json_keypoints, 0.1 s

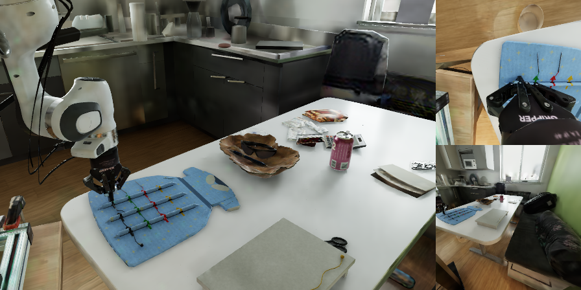R 273 335 20, 0 -2 -100, 98 21 -1, 1. Camera 277 -510 572, 32 84 -44, 93 -36 0
{"arm": {"points": [273.0, 336.6, 139.5, 262.7, 332.5, 19.6, 282.9, 336.8, 19.5]}}

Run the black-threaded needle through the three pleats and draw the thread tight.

{"arm": {"points": [268.6, 345.6, 137.5, 258.3, 343.4, 17.6, 277.8, 347.8, 17.5]}}
